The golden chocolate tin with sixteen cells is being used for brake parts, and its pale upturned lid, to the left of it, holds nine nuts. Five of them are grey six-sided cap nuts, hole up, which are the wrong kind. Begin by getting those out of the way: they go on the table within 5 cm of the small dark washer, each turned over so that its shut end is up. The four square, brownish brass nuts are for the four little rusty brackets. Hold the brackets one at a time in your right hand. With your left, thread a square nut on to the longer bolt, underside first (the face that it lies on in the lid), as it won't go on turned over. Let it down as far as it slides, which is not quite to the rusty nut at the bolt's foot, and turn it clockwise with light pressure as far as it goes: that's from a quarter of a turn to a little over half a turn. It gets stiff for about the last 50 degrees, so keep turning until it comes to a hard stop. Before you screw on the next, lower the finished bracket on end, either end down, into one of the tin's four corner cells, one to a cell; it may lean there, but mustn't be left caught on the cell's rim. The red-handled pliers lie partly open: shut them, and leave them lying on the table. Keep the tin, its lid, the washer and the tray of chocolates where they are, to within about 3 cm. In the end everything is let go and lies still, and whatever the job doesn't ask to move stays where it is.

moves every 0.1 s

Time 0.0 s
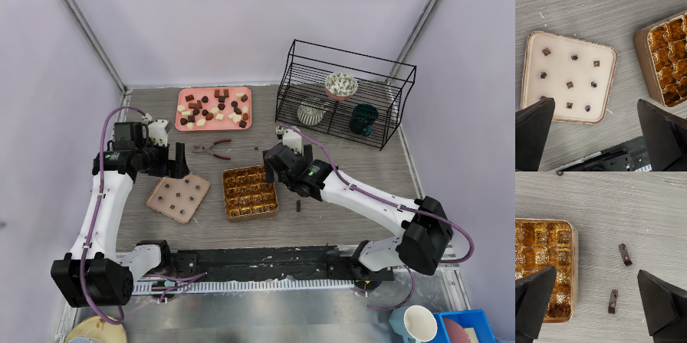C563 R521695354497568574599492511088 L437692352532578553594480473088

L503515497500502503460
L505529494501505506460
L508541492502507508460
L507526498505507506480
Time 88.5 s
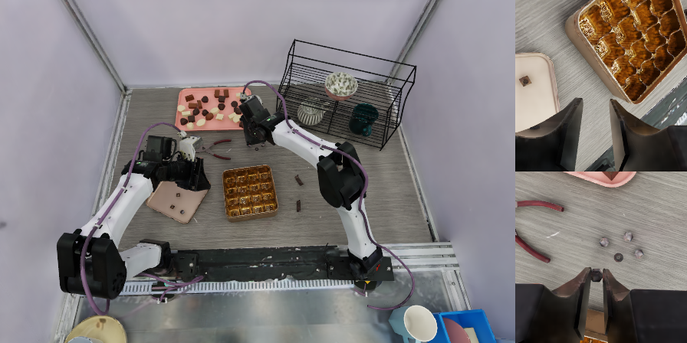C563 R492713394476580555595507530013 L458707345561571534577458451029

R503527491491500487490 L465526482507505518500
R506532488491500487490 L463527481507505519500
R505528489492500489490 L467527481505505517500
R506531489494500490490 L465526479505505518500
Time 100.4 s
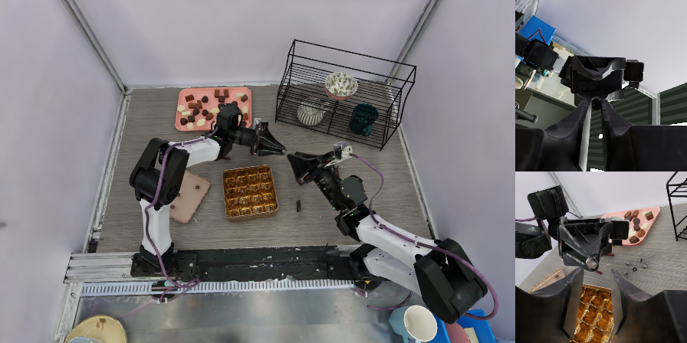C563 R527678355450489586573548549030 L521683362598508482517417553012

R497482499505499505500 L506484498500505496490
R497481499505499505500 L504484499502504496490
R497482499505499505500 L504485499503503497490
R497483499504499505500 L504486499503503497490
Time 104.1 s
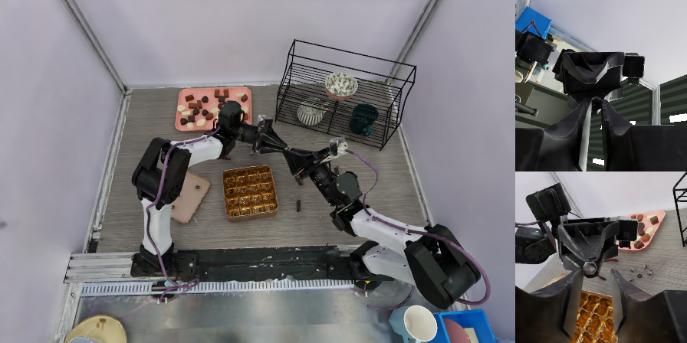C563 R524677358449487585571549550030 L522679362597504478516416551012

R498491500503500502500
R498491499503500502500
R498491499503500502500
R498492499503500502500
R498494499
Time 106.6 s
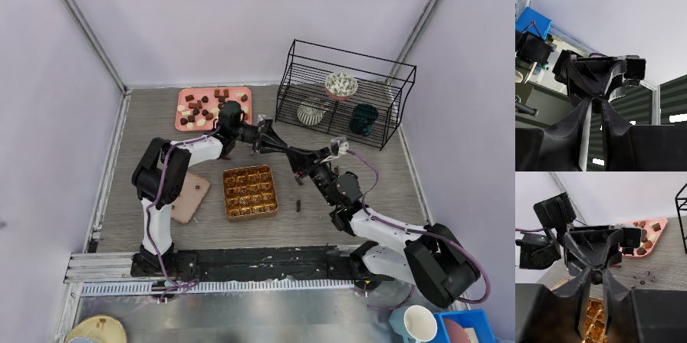C563 R524674358450483585570549551013 L522679362597504478516416551012

R500501500500500500488
R500501500500500500488
R500501500500500500488
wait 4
L500500500500500500519
L500500500500500500519
L500500500500500500517
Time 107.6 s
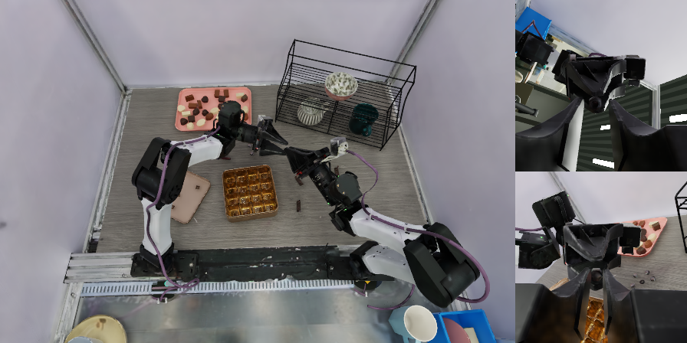C563 R524675358450483585570549551013 L522679362597504478516416551029

hold
hold
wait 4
R508496492 L496502504
R516493485 L492503508
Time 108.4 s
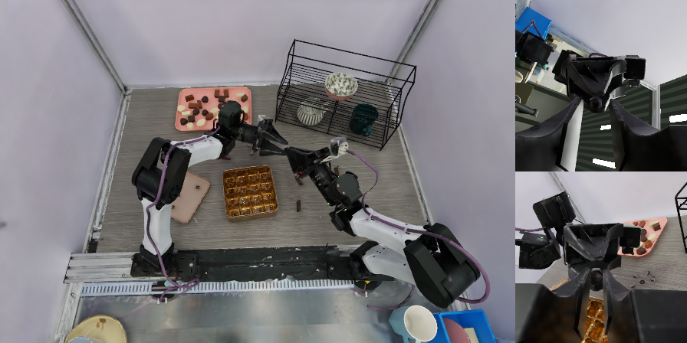C563 R524674357450482585570549552013 L522679362597504478516416551029

R510505493495500494490 L481512512503497506500
R499524507487499487490 L471520515507494512500
R492536515484499485490 L473517512507494512500
R486543521481499481490 L470513508510494514500
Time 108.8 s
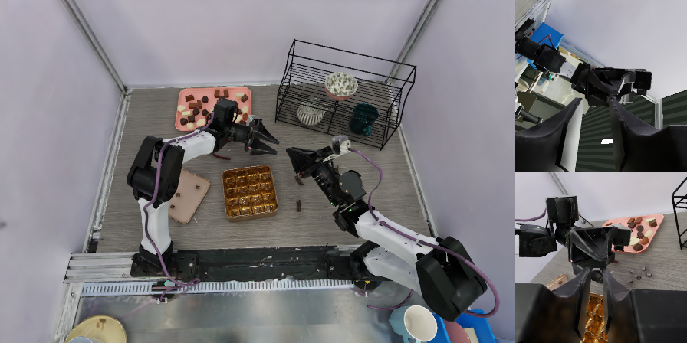C563 R525675358449491586573547549013 L515686367598515485521417551029

R487542521481499481490 L468512504512495516500
R490525516487499485490 L475508502511497513500
R489527519486499484490 L471512501511497515500
R489533518485499483490 L465517502511496518500
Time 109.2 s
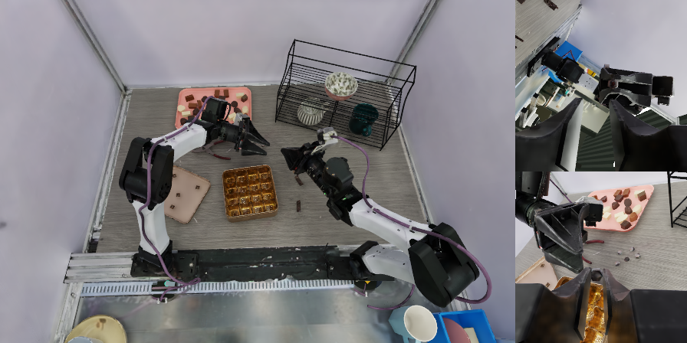C563 R521683364449510586580542543013 L508691369595530491531416545029

R489528516487499485490 L471512501510497515500
R489530516485499484490 L468511501511497516500
R488531515484499483490 L466511500512499518500
R489524514487499485490 L470508500510499515500
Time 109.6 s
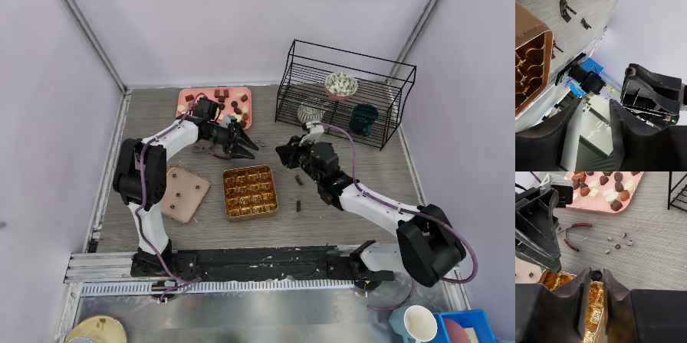C563 R517690370451528582585536539013 L498698370589546497543419540029

R489528515486499484490 L466509500510499517500
R491533514485500483490 L463512498510500519500
R492528514486501485490 L468509497509501516500
R491529514486501483490 L464510496509501518500
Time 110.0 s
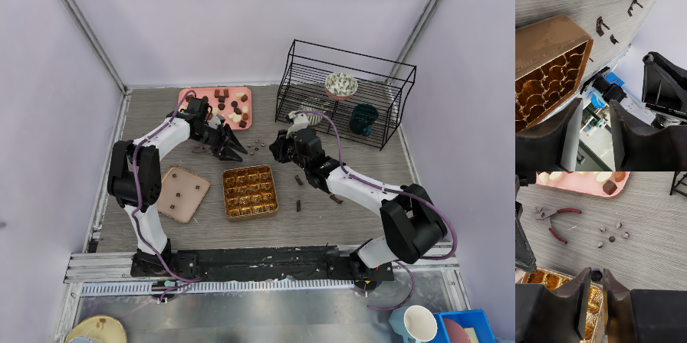C563 R512697375454544577589529536013 L488704370580560502556425535029

R493530513485501482490 L461512494508502519500
R494526513487501484490 L465510494507502517500
R495529513486501483490 L462512491506502518500
R496532511484501482490 L460515487505503520500
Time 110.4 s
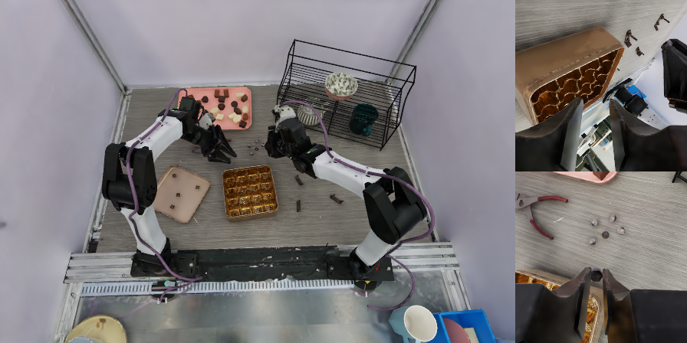C563 R508703381461559571592521533013 L478708370569572507568433529029

R496527510486501484490 L463514486503503518500
R496527510486500483490 L459516483502504519500
R498529507485500483490 L457517481502504520500
R498525507487501484490 L461516481501504519500
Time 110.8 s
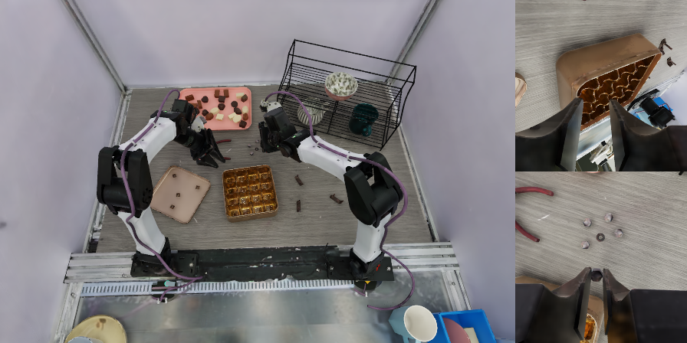C563 R504710387469571563594513532013 L467713368555583508580445525029

R499525506487501485490 L459515479501505520500
R502524502487501485490 L457513479501506520500
R502519502489501486490 L459513478500506519500
R503520501490501487490 L456512476499506519500
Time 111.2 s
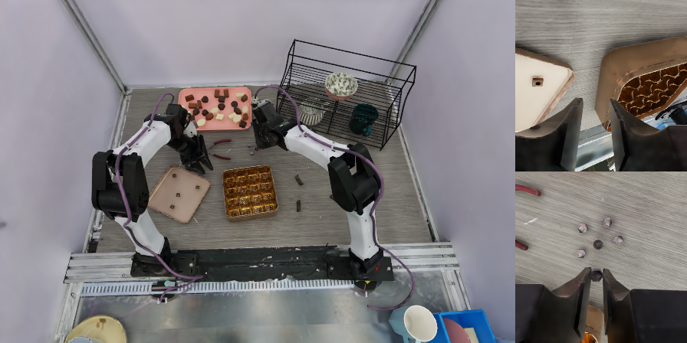C563 R501715391476579556595507531013 L456717364540591508589460520029

R504521499490500487490 L455511475498507520500
R504520498490500489490 L458510475498507519500
R506523498492501490490 L456509473497507519500
R507525495493501491490 L456508472497508519500
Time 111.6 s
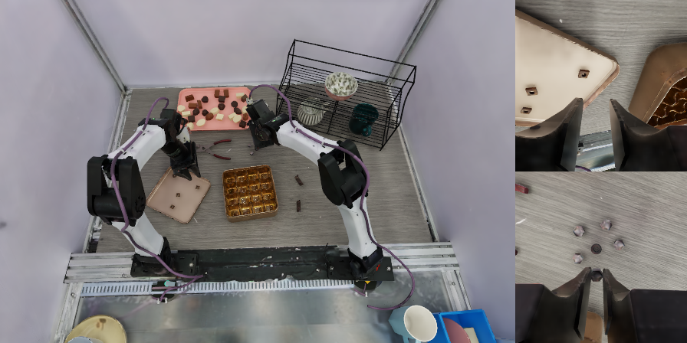C563 R500720392482584551595502531013 L445721358524597507596475515029

R507524495494501492490 L458507473496508518500
R505521496496501494490 L462508475496507516500
R504517498497501496490 L468508478496507514500
R504513498499501497490 L474509479496505512500
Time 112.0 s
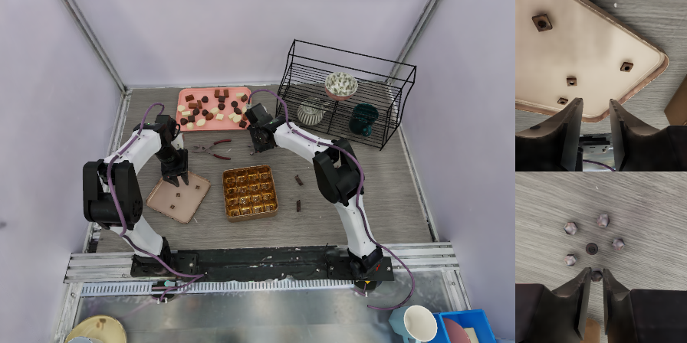C563 R501726392485587548595500531013 L434724353510599504599490509029

R504512499499501497490 L478507483497505510500
R504513499499501497490 L484507487498503507500
R505515497499501497490 L489508492499502504500
R505515497499501497490 L492509495500501503500
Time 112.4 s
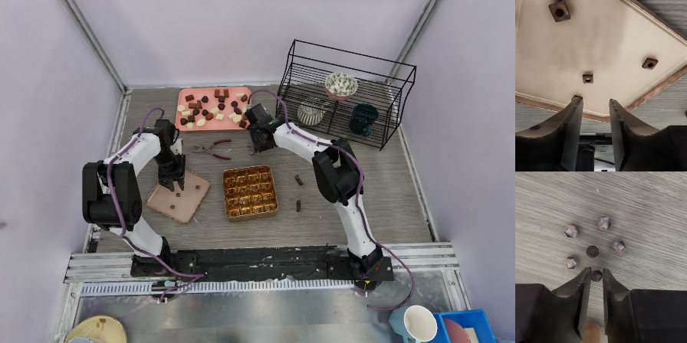C563 R501726392484586548595500531013 L431726350505600501600495505029

R505515497499501497490 L494510496
R505513497498501497490 L495510496
R505514497498501496490 L495511496
R506514496498501496490 L496508497
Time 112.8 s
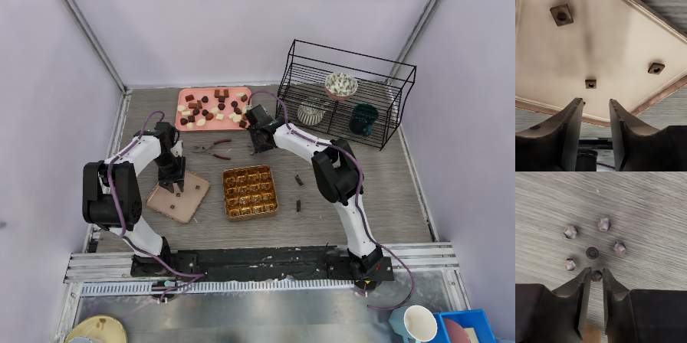C563 R500727392484586548595500531013 L430728350504600502600496505029

R506513496498501496490 L496506497
R505510496499501497490 L497504497
R505509496499501497490 L497504496
R505510496499501497490 L497504495
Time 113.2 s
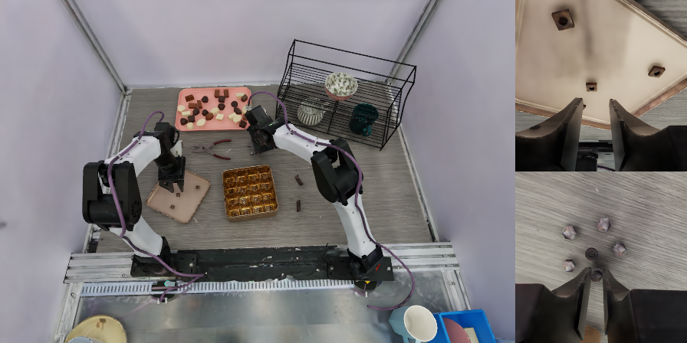C563 R501728392484586548595500531013 L430729350504600503600496505029

R505509496498501497490 L497504495
R505508497498500497490 L498503496
R504506497 L498502497
R503505497 L499501499
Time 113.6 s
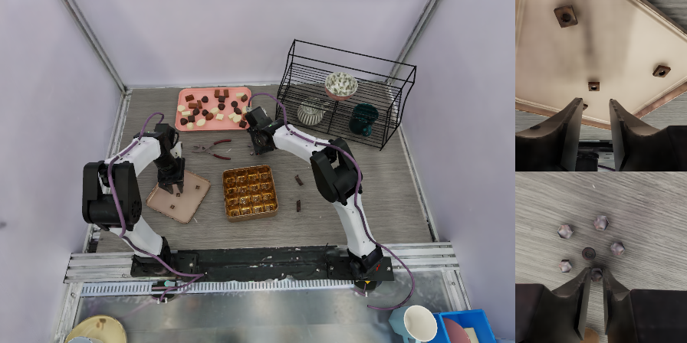C563 R501730392486587548595499530013 L429729349503600502600497505029

R503503497
R502502498
R502502498
R502502498
R502502498
R502502498
R501501498
R501502498
R501502498
R501501498
R501501498
R501501498
R501501498
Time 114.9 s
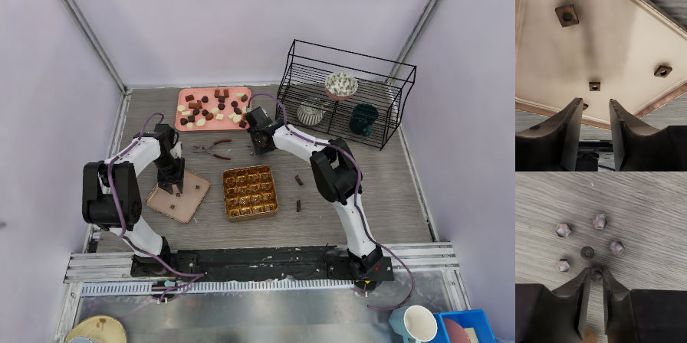C563 R502730392487587547595498531013 L429729349503600502600497505029

hold
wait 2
L500504500499500501500
L499507500
L499509500
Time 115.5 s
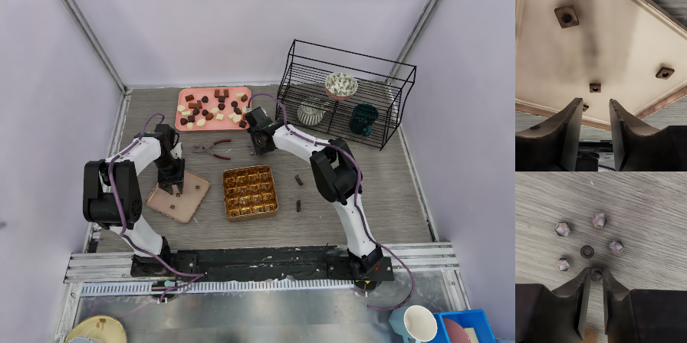C563 R502730391487587547595498531013 L429730349503600500600497505029

L499510501
L499510501
L499508501
L499507501
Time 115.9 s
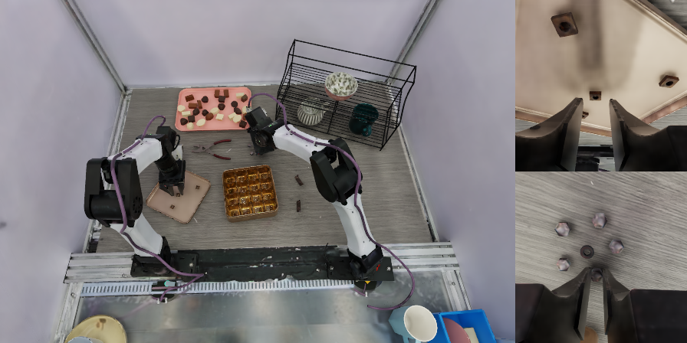C563 R502730391487587547595498531013 L429733349503600500600497505029

L499507501
L499505501
L499504500
L499502500
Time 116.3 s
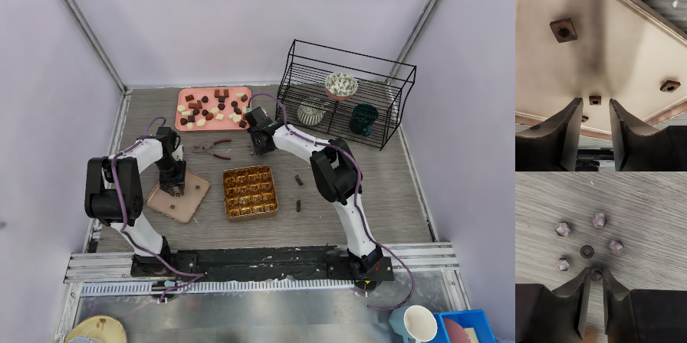C563 R502730391487587547595498531013 L429734349503600500600497505029

hold
hold
hold
L500502500
L500502500
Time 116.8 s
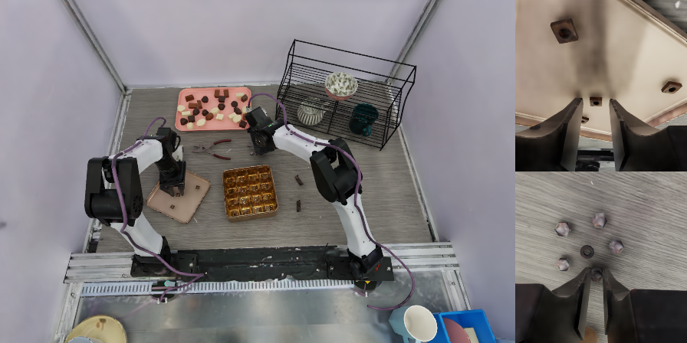C563 R502730391487587547595498531013 L429734349502600501600498505029

L500502500
hold
hold
hold
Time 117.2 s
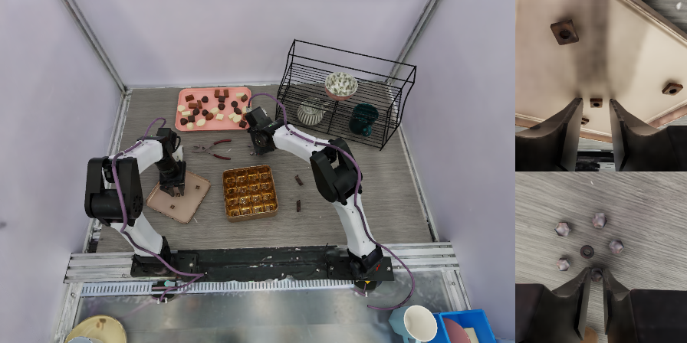C563 R502730391487587547595498531013 L428735349502600501600498505029

hold
R500501500500500500518 L500500500500501500470
R500501500500500500518 L500500500500501500470
R500501500500500500516 L500500500500501500482
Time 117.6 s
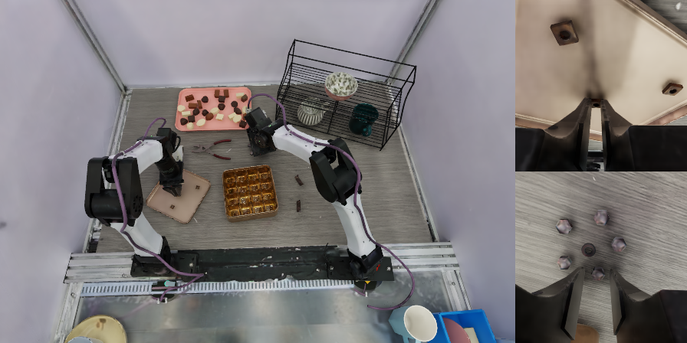C563 R501730391487588546595498531029 L428735349502600501600498505011

R500499503 L501500500500500500489
R501499503 L501500500500500500489
R501499503 L500500500500500500489
R501499503
R501499503
R501499503
R500487505503501502500
R497474506506501504500
R503469501507500505500 L501488506506500500490
R508464497508498506500 L501475512512500500490
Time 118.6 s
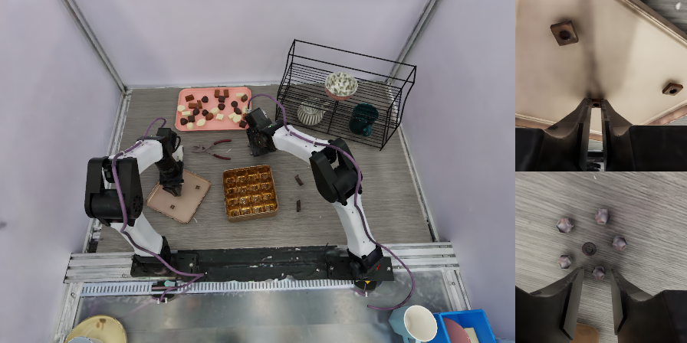C563 R502730389487588546595498531030 L428735349502600502600498504011

R514458494510497506500 L505471514512501499490
R513453497511496508500 L509470515510501499490
R510447502515495511500 L513475513506501498490
R507444504517494513500 L516478512502501498490
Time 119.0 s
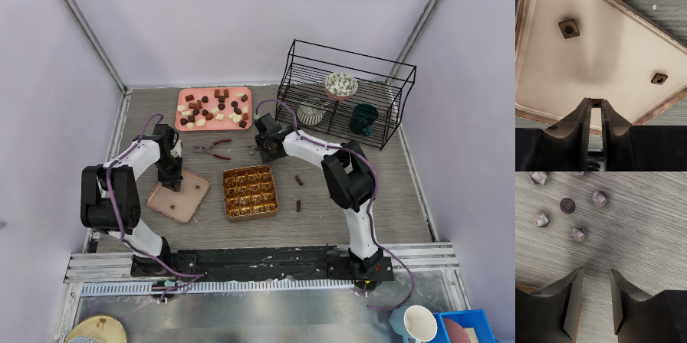C563 R511728382487588546594497533030 L429729352502600509600497503011

R510445501518493514500 L519477513502501497490
R512446499519492514500 L519477513501500497490
R516449496520491515500 L520479511500500497490
R518450495521490515500 L521480510499500496490
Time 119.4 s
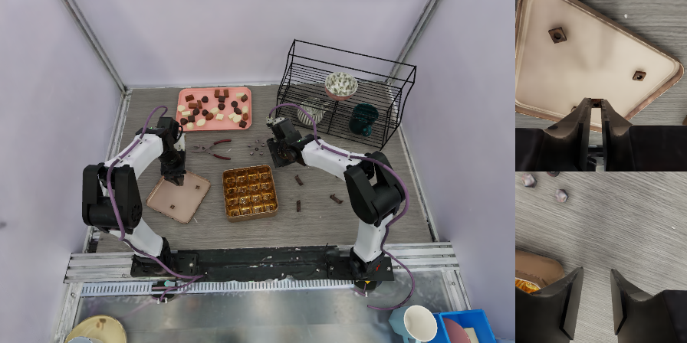C563 R520722375481584551593499537030 L433724355503599511600497501011

R507454502519491514500 L518484507499500497490
R507455502519491514500 L518483506499500496490
R508457501520490514500 L519482506499500496490
R511463496518491513500 L519482507500500496490
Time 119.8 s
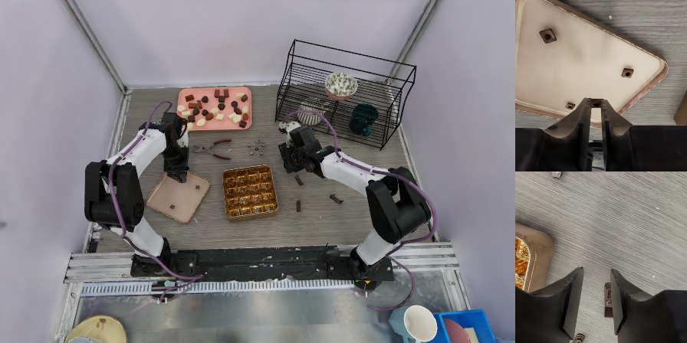C563 R528718370473578556591502542030 L436722357504599510600496500011

R515461495519490513500 L520482508500500495490
R514459496521489514500 L521482507499500495490
R514462495521489513500 L520482507499500495490
R517464492521488513500 L521482507499500495490
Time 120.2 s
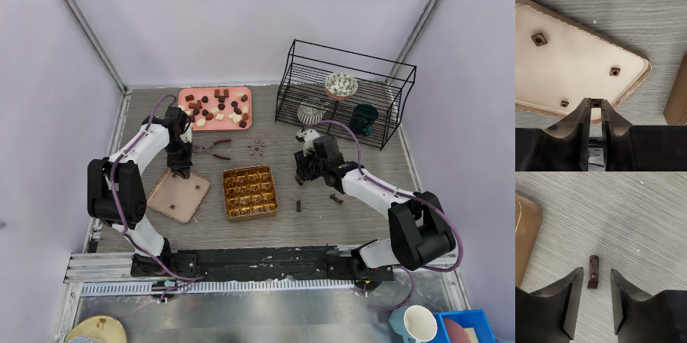C563 R538716363465572560588504547030 L439719359505599509600495499012

R516464492522487513500 L521481506499500495490
R518467489522486513500 L521481506499500495490
R520469486522486512500 L522481506499500495490
R519470486523485512500 L522481506499500495490
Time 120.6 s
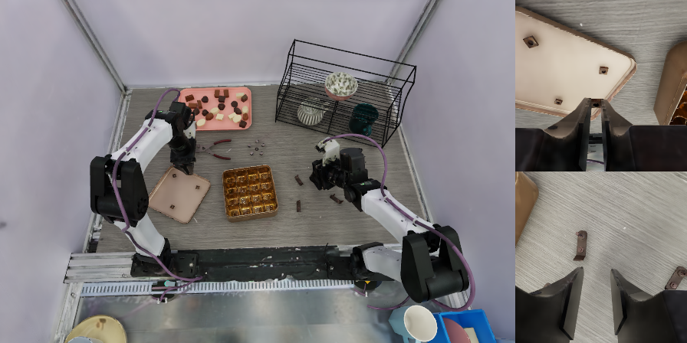C563 R549714356456562565586507551030 L443716361507599509600493497012

R520472484523484511500 L522481506499500495490
R509473490520485509500 L518483504499500495490
R509475489520484508500 L518483504499500495490
R511479485520483508500 L519482503499500495490
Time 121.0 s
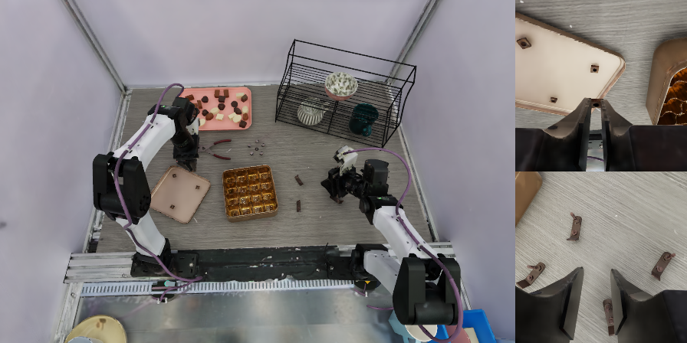C563 R558713351448552568582507557030 L446713363508599508600492497012

R519484479520483508500 L522481505499500495490
R520487477520483507500 L525478507499501495490
R514489475520481507500 L527476507499501495490
R507493477518481506500 L528475508499501494490
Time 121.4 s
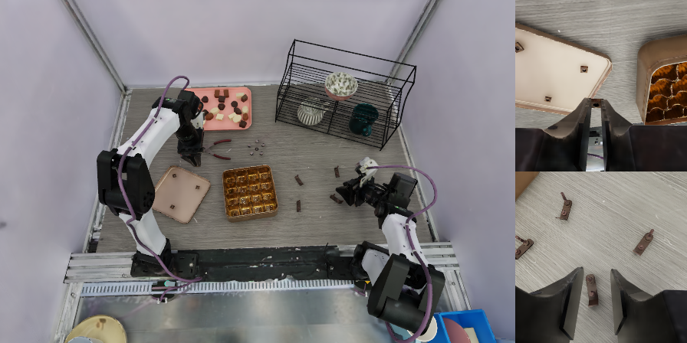C563 R570714345443541571580505560030 L451709366510599508599490495012

R503496479516482506500 L528475506498501494490
R499497482515483505500 L528475505497501494490
R501493487516485504500 L527475504497501494490
R505489495518489503500 L527476503497501494490
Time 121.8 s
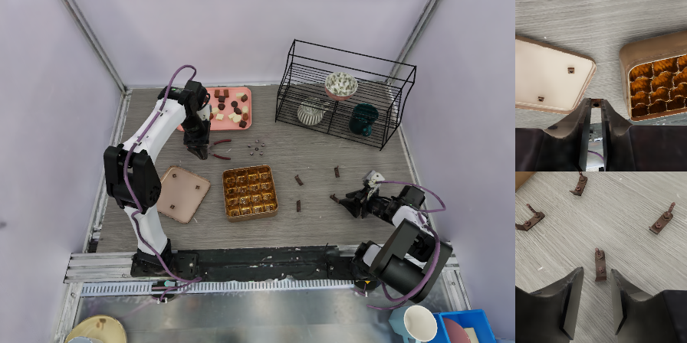C563 R572720337434537565573510568030 L457704370513599507599487492012

R504487499519491501500 L524478501497500495490
R502488501518493501500 L522480500497500495490
R500488504516495501500 L519483498497500495490
R502488508515497501500 L517484497497500496490
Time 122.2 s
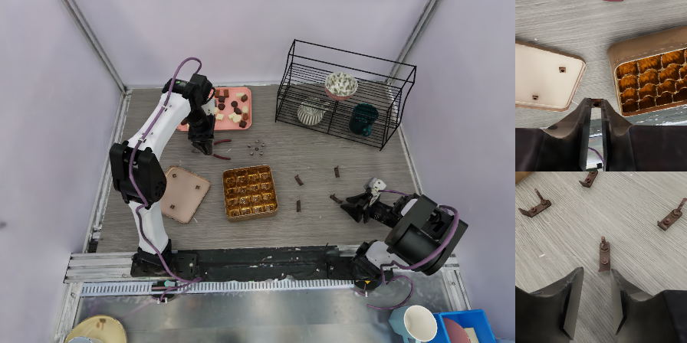C563 R573723335429533562568507573030 L461701372515599506599486492012

R503489511514499500500 L516485497498500496490
R504489512512500501500 L516485498499500496490
R504490512512501501500 L516486498499500496490
R504492512511501501500 L515486498499500496490
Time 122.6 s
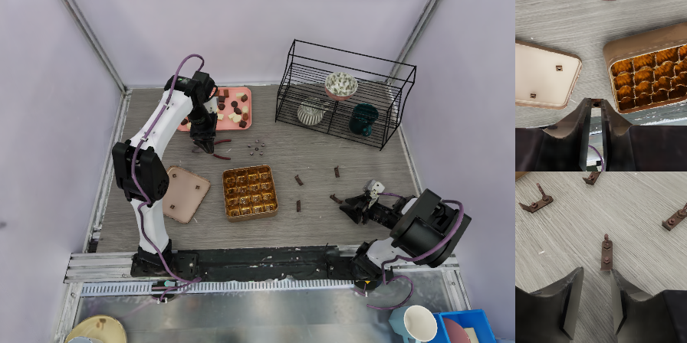C563 R572725334428532561566505575030 L462699372515599505598485491012

R505490513511502501500 L513487498499500496490
R504488512511502501500 L512489497499499496490
R503487511510502502500 L511490496499499496490
R502486510509502503500 L510490496499499496490
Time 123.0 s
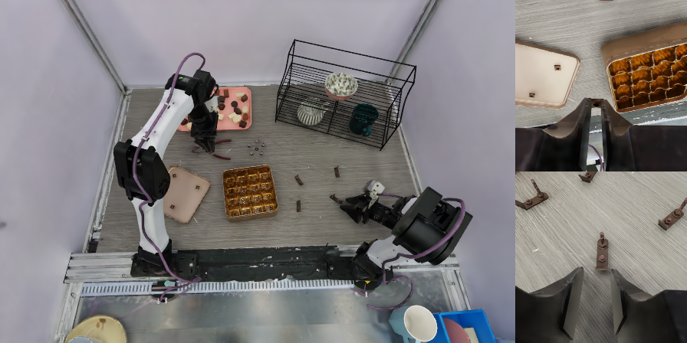C563 R573726335428532562566503575030 L463698372516599505598485491012

R502486509509502503500 L510490497499499496490
R502486509509502503500 L510490497499500496490
R502487508508502502500 L509491498500500497490
R501489507506501502500 L507495497
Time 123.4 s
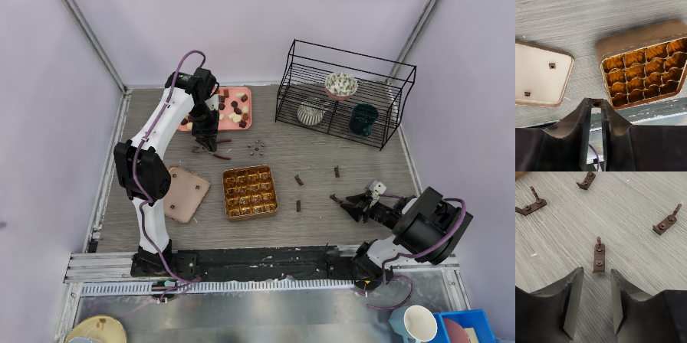C563 R573724336428527564567501574030 L465696372518598505598482491011

R501492505505500501500 L503498498
R501495503 L501499499
R501498502
hold
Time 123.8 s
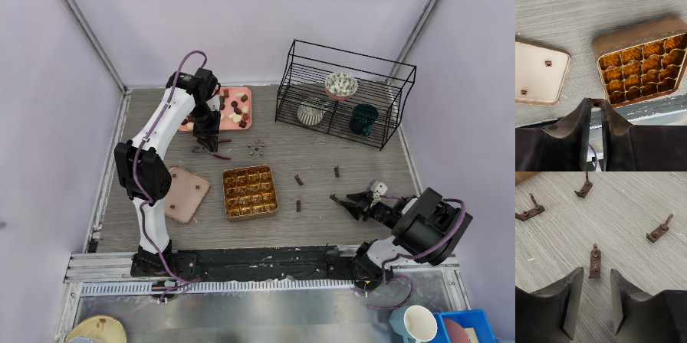C563 R573722337428524566567497574030 L466696371519598504598482492011

hold
hold
hold
hold
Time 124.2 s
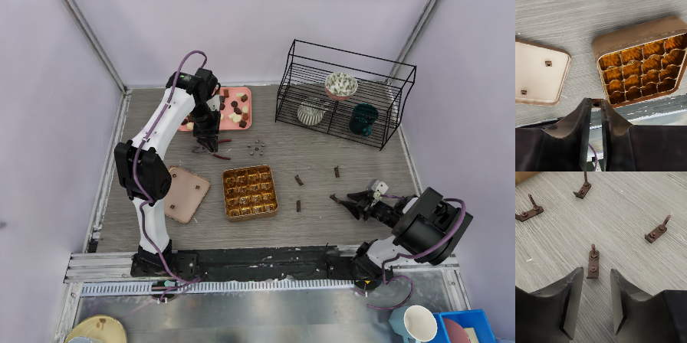C563 R574722337428524565567498574030 L466696371519598504598482492011

hold
hold
hold
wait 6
R497506501499500499506
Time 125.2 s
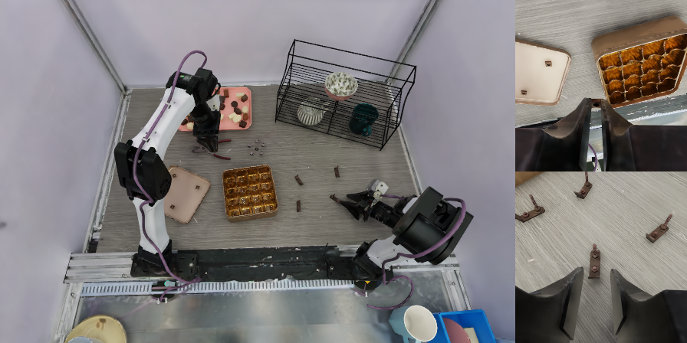C563 R574722337428524565567499574030 L466696371519598504598482492011

R494511503499500499506
R493513503499500499505
R491514502
R495512504
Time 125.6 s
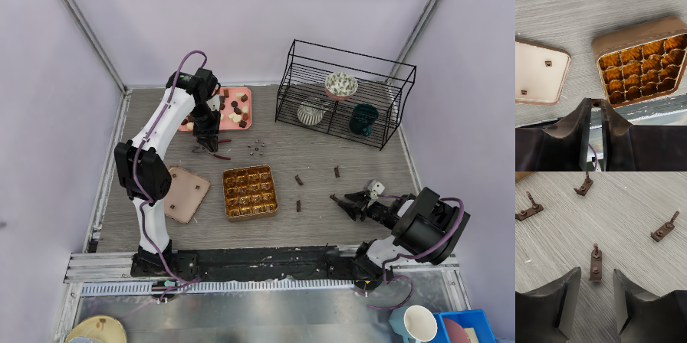C563 R572725338428525565567499574035 L466696371519598504598482492011

R496511504
R496510502
R496511501
R496513500
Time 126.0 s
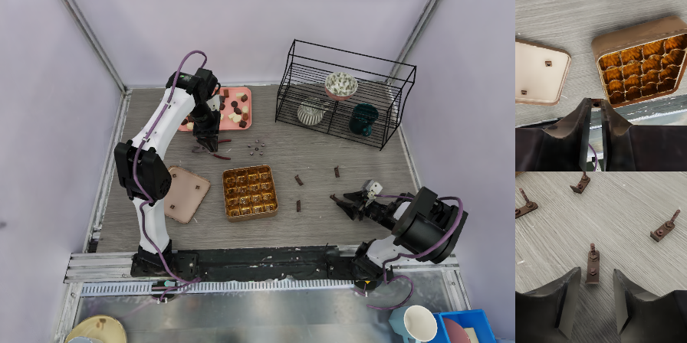C563 R572727339429524566567499574035 L466696371519598504598482492011

R496511499
R496508498
R497505498
R496505497
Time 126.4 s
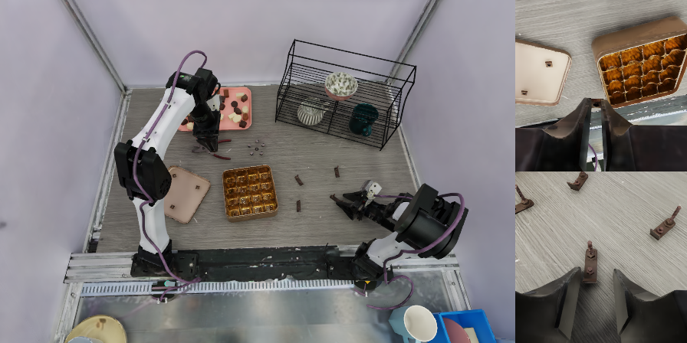C563 R572728340429524566568498574035 L466696371519598504598482492011

R495505496
R495505495
R496504496
R498503498
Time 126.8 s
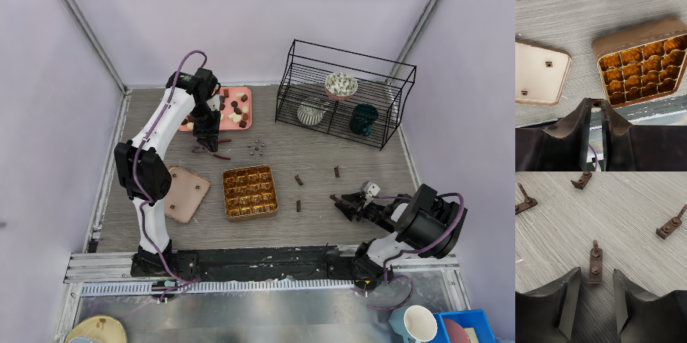C563 R571729339428525565567499574035 L466696371519598504598482492011

hold
hold
hold
hold
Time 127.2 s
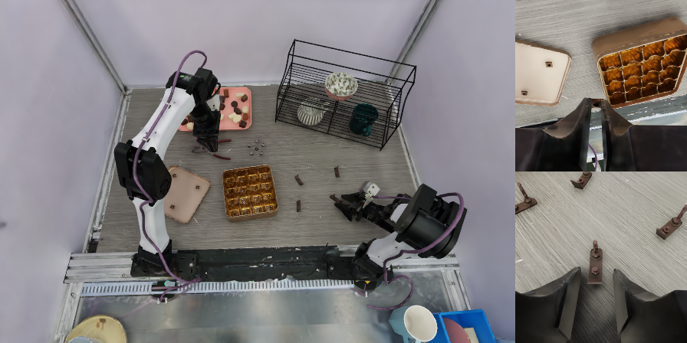C563 R571729339429525565567499574035 L466696371519598504598482492011

R500501499499500500465
R500501499499500500465
R500501499499500500477
R500501499499500500487
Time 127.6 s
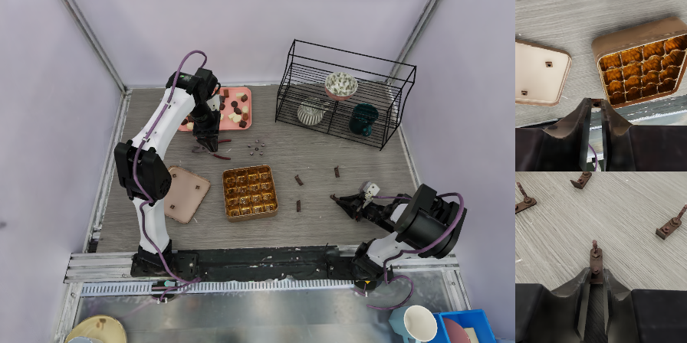C563 R571729339429525566567499574014 L466696371519598504598482492011

R500501499499500500487
R500501499499500500487
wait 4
R504490505506500495490
R509480510512500490490
R505477512510500489490
R499476512507500492490
